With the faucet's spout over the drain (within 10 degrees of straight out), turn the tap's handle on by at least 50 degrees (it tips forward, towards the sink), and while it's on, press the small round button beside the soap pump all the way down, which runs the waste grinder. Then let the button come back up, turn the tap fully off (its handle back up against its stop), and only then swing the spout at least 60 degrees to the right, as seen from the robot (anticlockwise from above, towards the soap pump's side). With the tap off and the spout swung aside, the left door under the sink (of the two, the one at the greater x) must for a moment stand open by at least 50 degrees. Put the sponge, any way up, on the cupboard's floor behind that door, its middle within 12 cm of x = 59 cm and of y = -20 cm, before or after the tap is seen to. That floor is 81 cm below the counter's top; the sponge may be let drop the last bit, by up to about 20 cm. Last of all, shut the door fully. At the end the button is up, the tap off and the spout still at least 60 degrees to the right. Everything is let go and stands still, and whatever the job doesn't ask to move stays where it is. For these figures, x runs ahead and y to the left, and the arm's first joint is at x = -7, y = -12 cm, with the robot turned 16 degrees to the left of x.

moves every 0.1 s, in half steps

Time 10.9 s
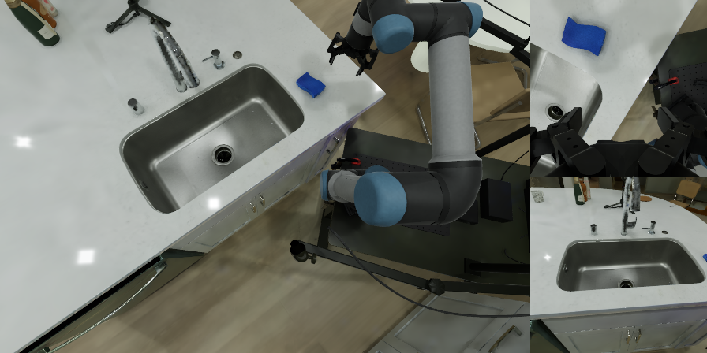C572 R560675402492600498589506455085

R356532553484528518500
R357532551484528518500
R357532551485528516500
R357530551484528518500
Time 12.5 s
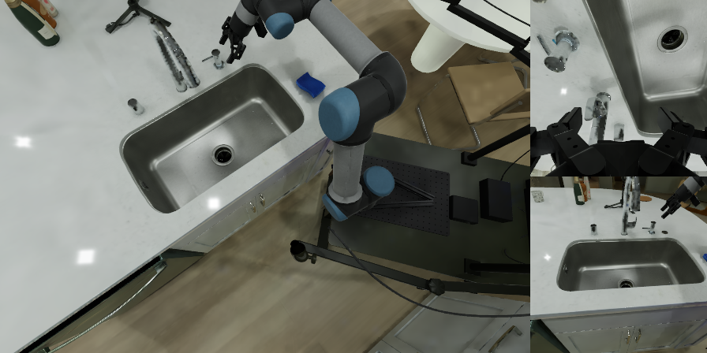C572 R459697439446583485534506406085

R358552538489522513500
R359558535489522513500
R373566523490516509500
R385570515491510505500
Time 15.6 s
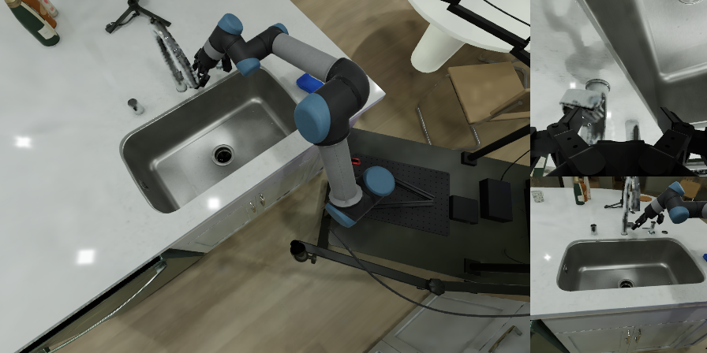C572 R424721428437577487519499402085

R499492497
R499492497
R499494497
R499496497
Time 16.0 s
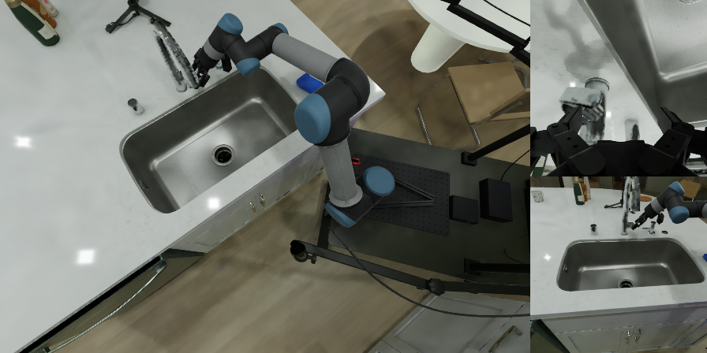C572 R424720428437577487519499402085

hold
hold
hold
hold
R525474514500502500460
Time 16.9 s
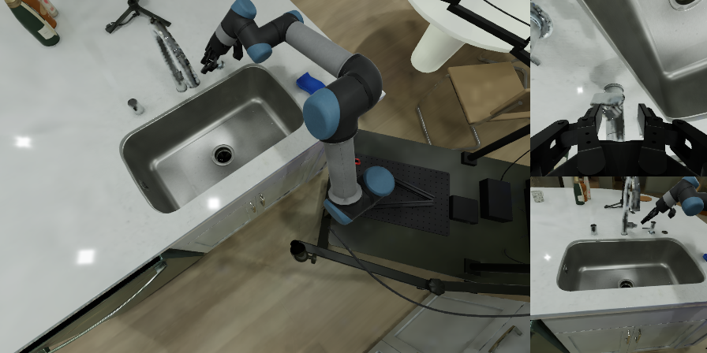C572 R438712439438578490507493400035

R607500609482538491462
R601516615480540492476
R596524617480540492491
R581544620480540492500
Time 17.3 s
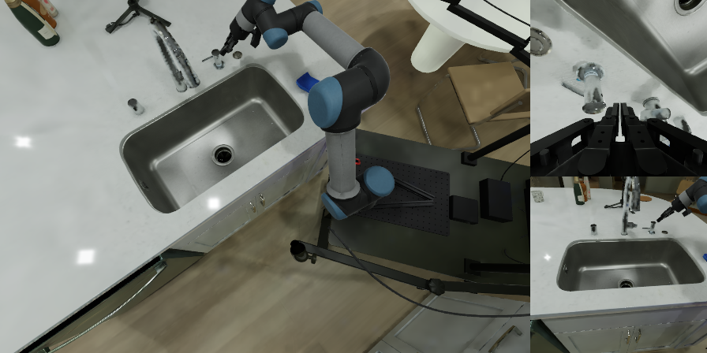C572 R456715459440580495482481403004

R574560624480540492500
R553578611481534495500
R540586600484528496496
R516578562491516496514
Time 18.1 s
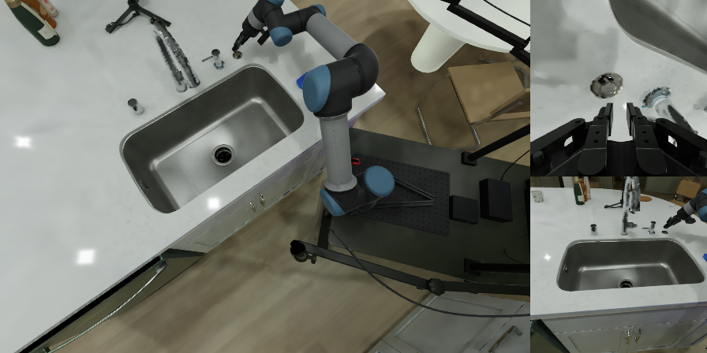C572 R465733481442582500460472413011

R502508505498500499487
R503508503
R503508503
R503506503
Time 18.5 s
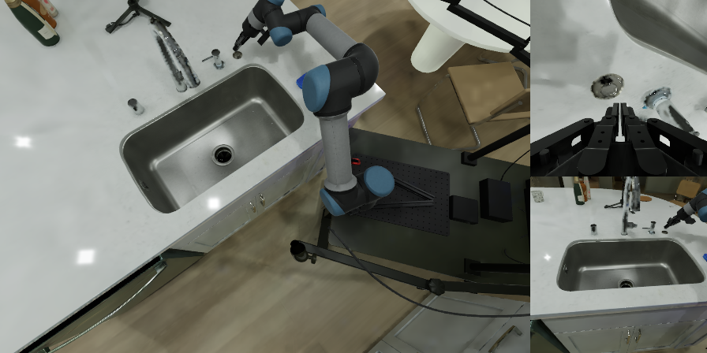C572 R465733481443582499460471413004

R501504503
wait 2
R500510500
R500520500
R500524500
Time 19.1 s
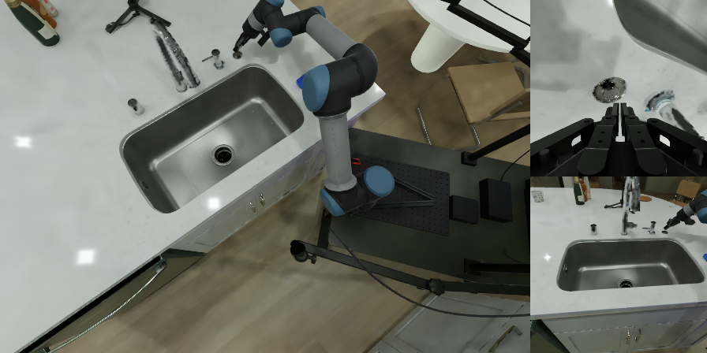C572 R465735481443582499460471413004

R501520498
R501516498
R501514498
R500512500
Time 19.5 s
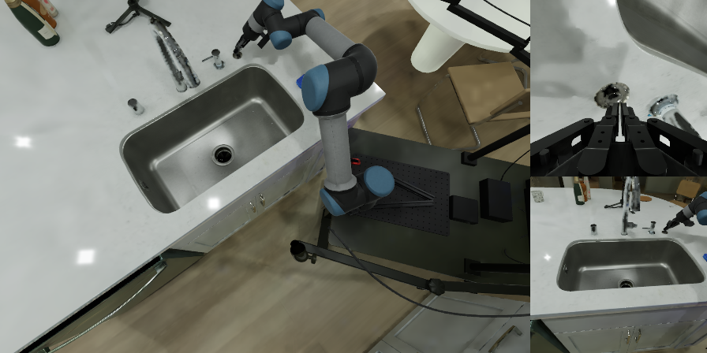C572 R465738481443582499460471413004

R501510498
R501510498
R501510498
R501510498
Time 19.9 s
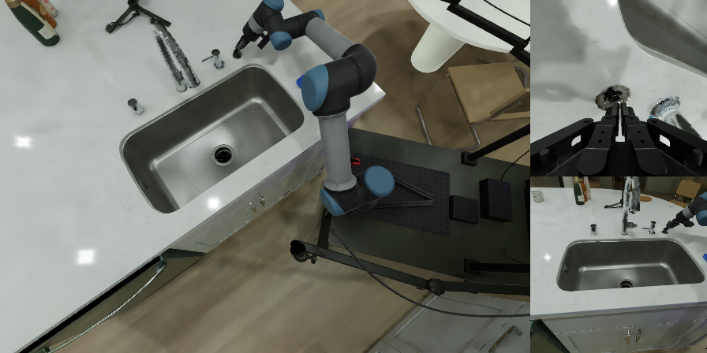C572 R465739481443582499460471413004

R501512498
R501512498
R501512498
R501512498
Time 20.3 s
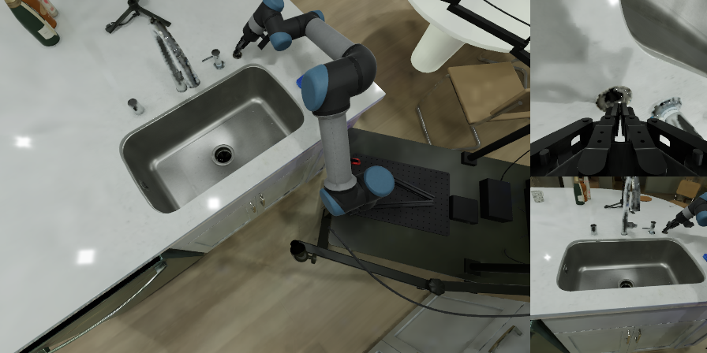C572 R465739481443582500460472413004

R501510496
R500510496
R500510496
R500510496
R500510496
R500510496
R500510496
R500482478501494503522
R499452463503490503522
R488448416512474509520
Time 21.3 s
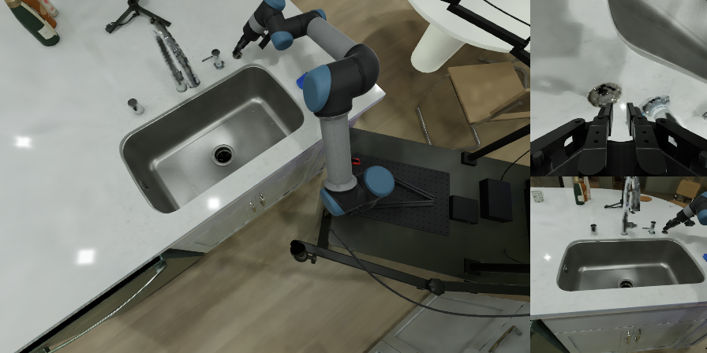C572 R465736479442581499463472411017

R479464380518462514508
R462484356526450521500
R452488361527450524500
R426496372527452524500
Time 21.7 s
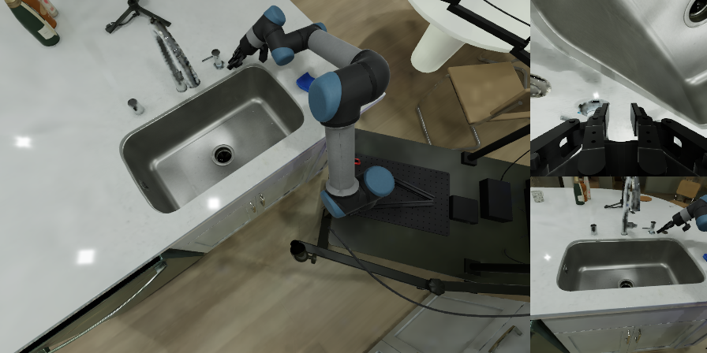C572 R458732454433574492495484401026

R409496382527454524500
R396504403522462520500
R395512418519468516500
R408516444510482508500
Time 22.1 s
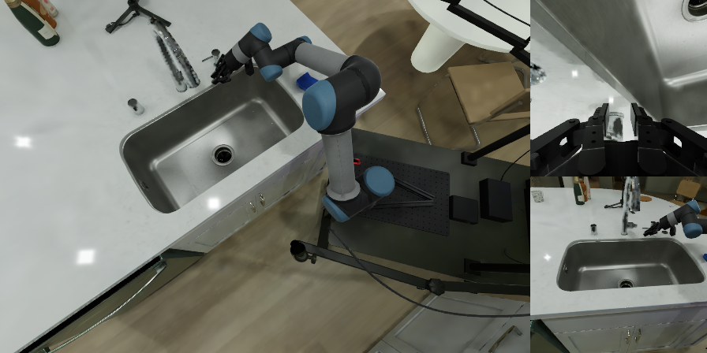C572 R440733437428567485518499402026

R420510464505492504500
R440496483
R449486486
R470470495
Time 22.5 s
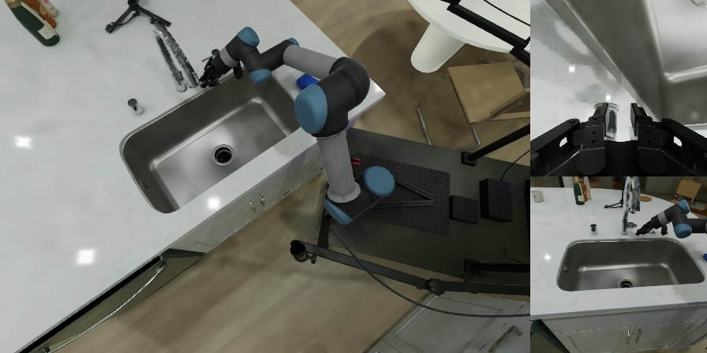C572 R430733434427567485520500402026

R484462498
R495454502
R495448502
R491446507
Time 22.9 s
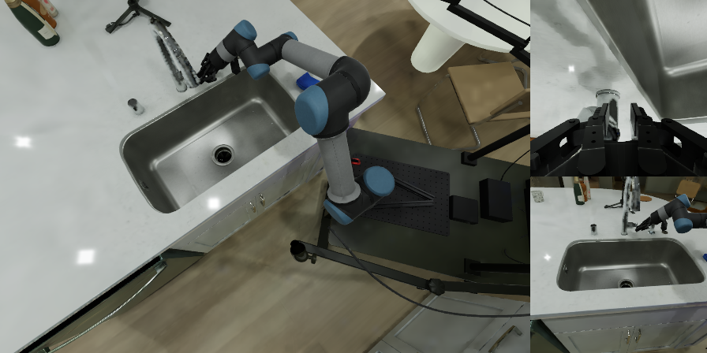C572 R428726435428567485520499402026

R487444512
R483456515
R483470517
R486486514
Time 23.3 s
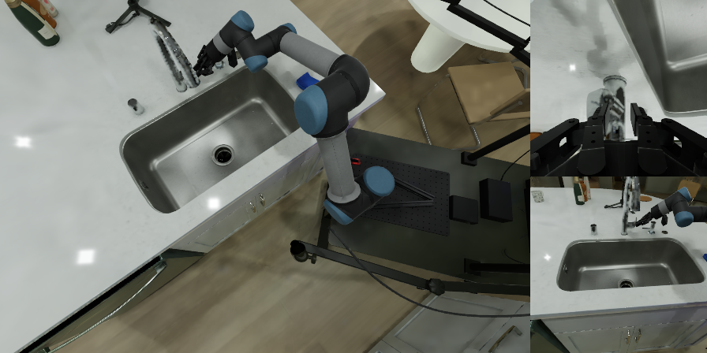C572 R426720438427567485520500402026

R488490508
R493494502
R496496500
R496496499
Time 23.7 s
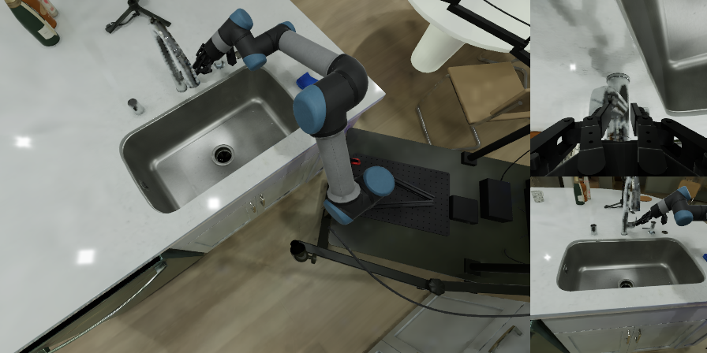C572 R425720439427567485520500402026

R497496497
R499496497
hold
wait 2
R525480480500502500474
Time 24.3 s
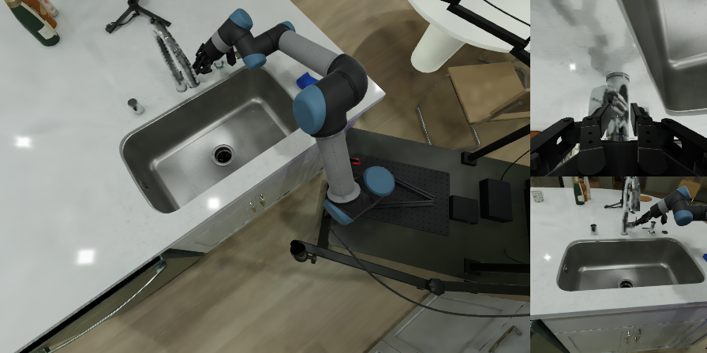C572 R425719438427567485520500402025

R550462460501506498474
R563416443500516496476
R559388444500524494491
R547364447498530493500
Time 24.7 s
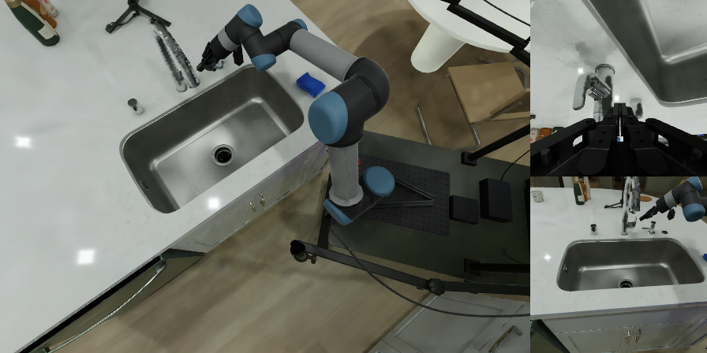C572 R435704429428569492510499400001

R539364451500532494500
R529360453498534495500
R529360453500536496499
R524358451498538493499
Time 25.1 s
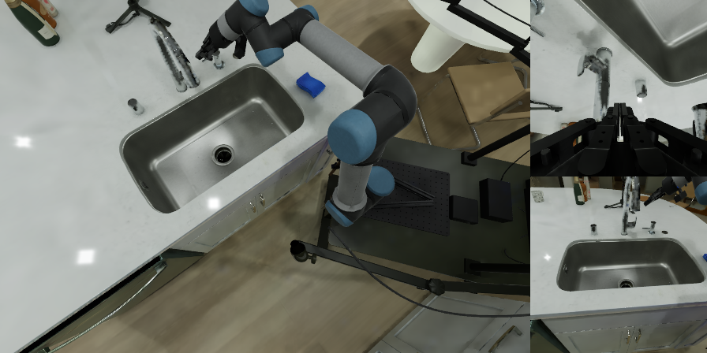C572 R440679421430571507488498401001

R522358451500538494499
R513358445500540496499
R507362438501540496499
R479378423500544496499
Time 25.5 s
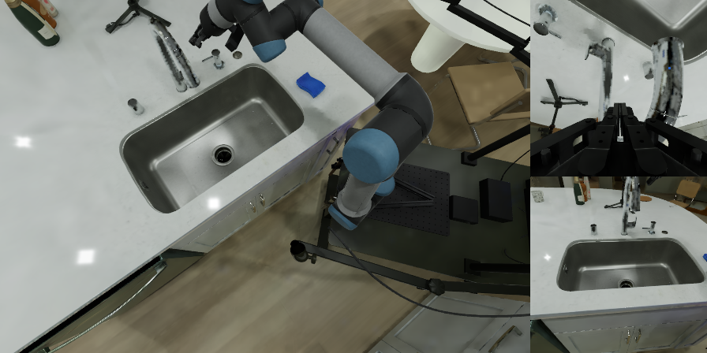C572 R442654411437574524463499407001

R457394412500546496499
R419440412501548498499
R396476420500546500499
R384530461500538500499
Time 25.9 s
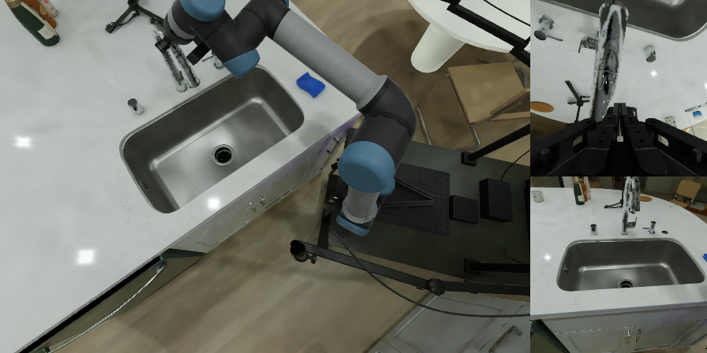C572 R430643397446574540440500420001

R390558495500530500499
R428570536501516498499
R461560549500506500499
R516538552
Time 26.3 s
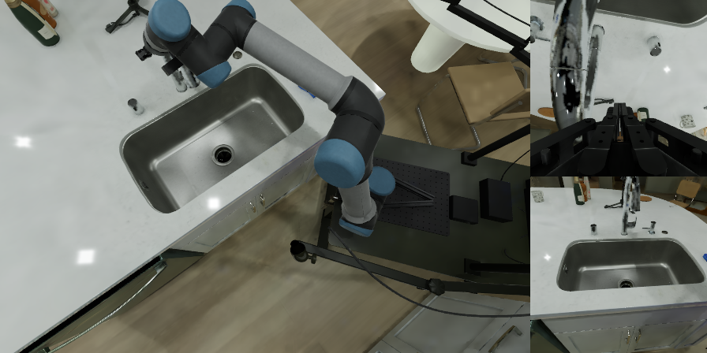C572 R415653401451574547431500428001

R545526544
R576510547
R584504559
R583502574
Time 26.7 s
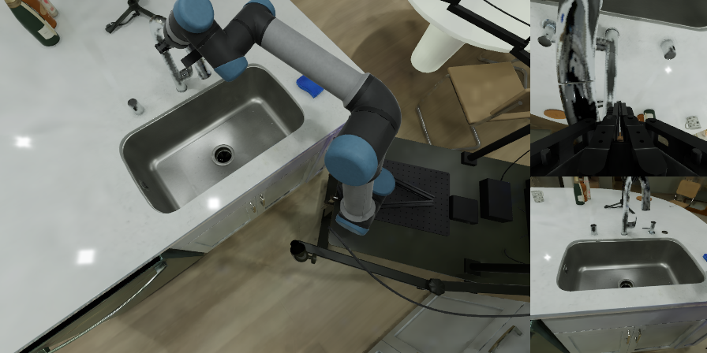C572 R427655410451574546431500428001

R577502582
R565502592
R556502597
R539500603
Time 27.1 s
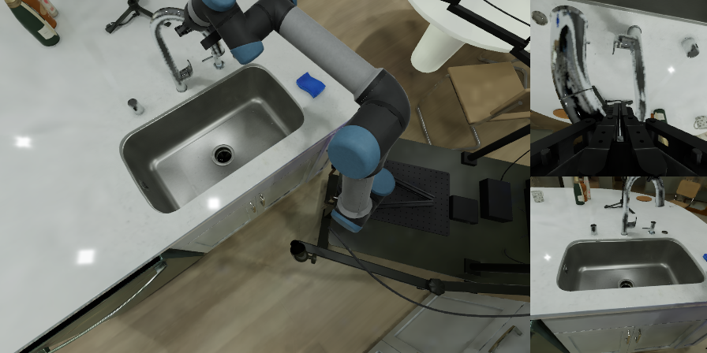C572 R438655426451574546431500428001

R526500607
R513502593
R506504578
R504504545
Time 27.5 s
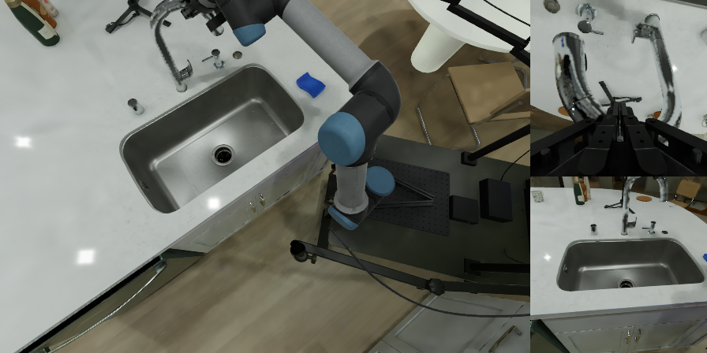C572 R440655441451574546431500428001

R504504523
R504502506
R504502506
R504502506
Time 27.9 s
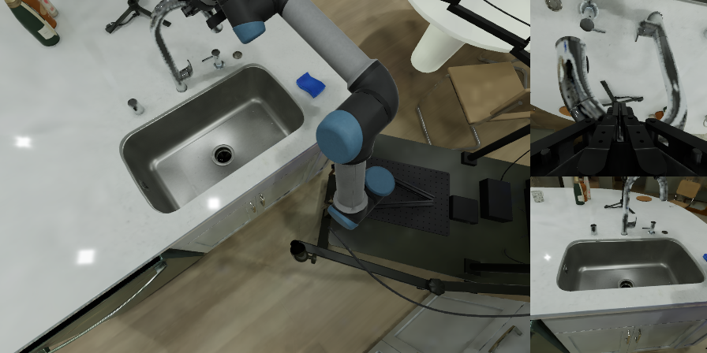C572 R440655442451574546431500428001

R503502503
hold
hold
R515506467499500497519
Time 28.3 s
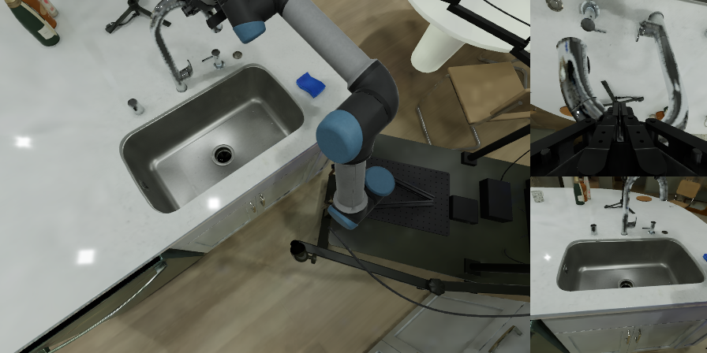C572 R441655442452574546431500428002

R527508431499500497519
R542516388496502499519
R547522370496502500507
R551532359494500498500
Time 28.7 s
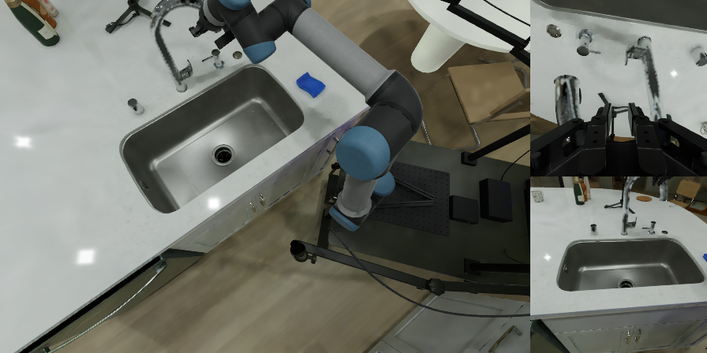C572 R448660423453576545430499429021

R551536361494500498500
R550544363493500497500
R552548364492502499500
R551554365490500498500
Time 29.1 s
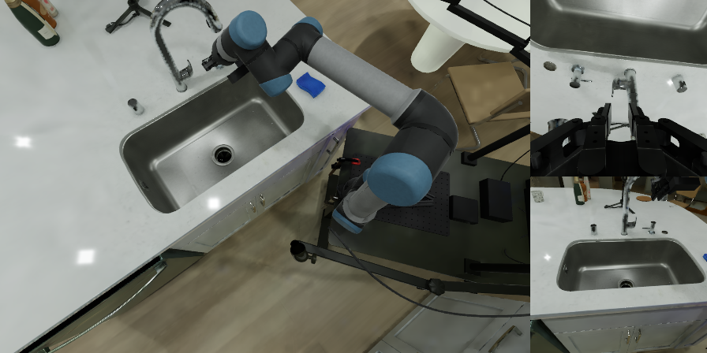C572 R458669399456579541429497429021

R551556365490500498500
R550560369491500496500
R552560370493502497500
R551564372490502498500
